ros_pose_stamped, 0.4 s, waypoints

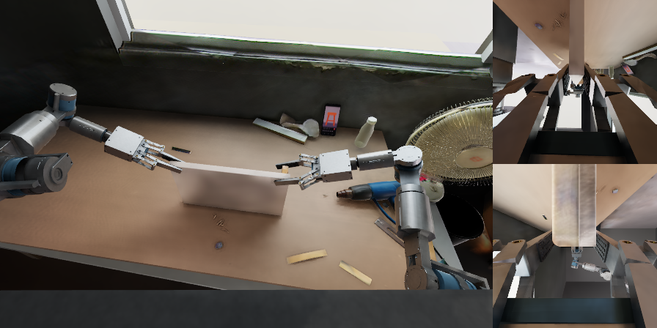R 513 -101 418, 14 91 -40, -99 15 0, 58. L 543 226 426, -13 -87 -47, 99 -15 0, 21. Base. Camera 54 -1 1020, 64 0 -77, 0 -100 -1
right_pose: {position: {x: 0.5129, y: -0.1008, z: 0.4185}, orientation: {x: -0.545, y: 0.634, z: 0.358, w: 0.415}}
right_gripper: {position: 0.0576}
left_pose: {position: {x: 0.5427, y: 0.2259, z: 0.4260}, orientation: {x: 0.649, y: 0.560, z: -0.390, w: 0.337}}
left_gripper: {position: 0.0209}
base: {forward: 0.0000, left: 0.0000, turn_left: 0.000}

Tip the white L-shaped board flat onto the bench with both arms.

right_pose: {position: {x: 0.5114, y: -0.1003, z: 0.4232}, orientation: {x: -0.545, y: 0.635, z: 0.359, w: 0.414}}
right_gripper: {position: 0.0169}
left_pose: {position: {x: 0.5415, y: 0.2262, z: 0.4314}, orientation: {x: 0.648, y: 0.560, z: -0.391, w: 0.336}}
left_gripper: {position: 0.0000}
base: {forward: 0.0000, left: 0.0000, turn_left: -0.001}
